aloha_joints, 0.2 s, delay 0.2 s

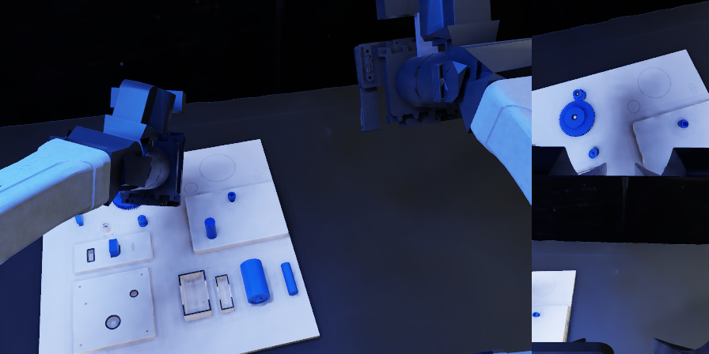R joints 0 72 71 -41 -1 -1, 337 -247 228, 74 2 -68, 2 -100 -1, 74. L joints -29 96 66 -23 -10 -12, 361 76 93, 60 -13 -79, -23 -97 -2, 30. Camera -122 5 725, 61 -11 -78, -18 -98 0
[-0.501, 1.674, 1.148, -0.403, -0.177, -0.201, 0.41, 0.006, 1.262, 1.234, -0.714, -0.019, -0.012, 1.00]

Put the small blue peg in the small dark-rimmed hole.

[-0.575, 1.845, 1.389, -0.512, -0.063, -0.083, 0.40, 0.006, 1.262, 1.234, -0.714, -0.019, -0.012, 1.00]
